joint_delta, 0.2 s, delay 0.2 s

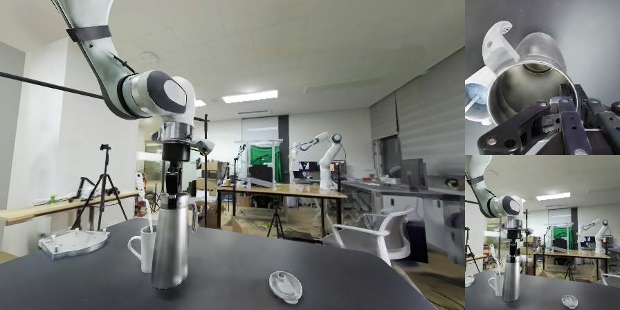R joints -8 4 13 -135 1 136 -125, 495 45 242, -4 1 -100, -78 -63 2, 6. Camera 189 -275 343, 90 42 8, 42 -91 1

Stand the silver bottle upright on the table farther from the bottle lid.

R515396516369535551494494
